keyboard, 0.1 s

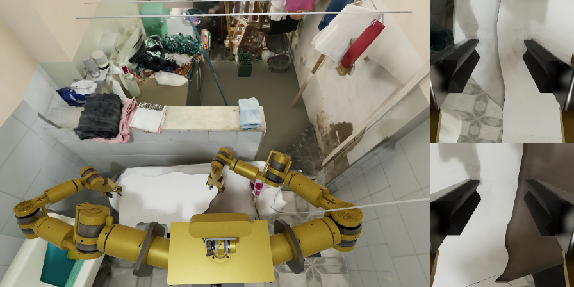R -5 1418 457, -3 100 1, 91 3 -42, 44. L -618 1423 427, 0 100 0, 97 0 23, 46. Camera 1458, 0 87 48, 100 0 0

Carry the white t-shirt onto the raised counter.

R> z2 L> z2
